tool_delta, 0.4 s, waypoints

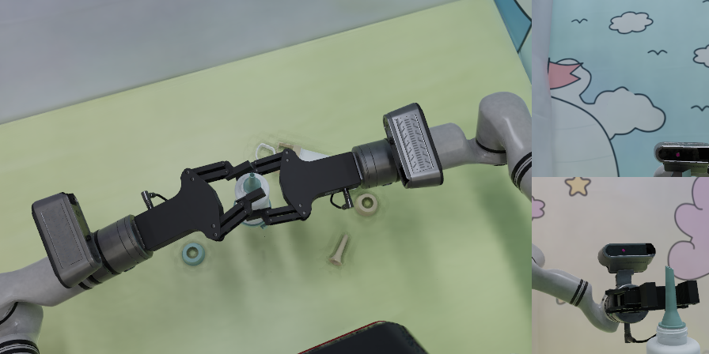R -18 797 208, -97 1 -25, -25 -1 97, 42. L -21 728 205, 89 -19 41, 42 1 -91, 28. Camera 1007, 0 96 28, 100 0 0

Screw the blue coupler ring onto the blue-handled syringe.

R500500500500500500458 L499501466504496496516
